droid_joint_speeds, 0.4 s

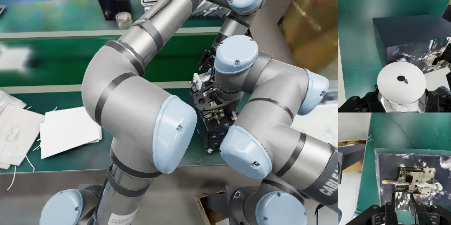R joints -37 -67 -124 -88 79 303, 316 -193 216, 7 -23 -97, 94 34 -1, 27. L joints -124 -133 -43 -130 95 40, 439 -123 236, -45 39 -80, -89 -32 34, 68. Camera 56 -1 747, 44 2 -90, 1 -100 -1

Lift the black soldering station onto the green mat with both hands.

[0.01, 0.01, -0.01, -0.01, 0.02, 0.07, 1.00, -0.03, -0.01, 0.01, 0.00, 0.03, 0.02, 0.67]
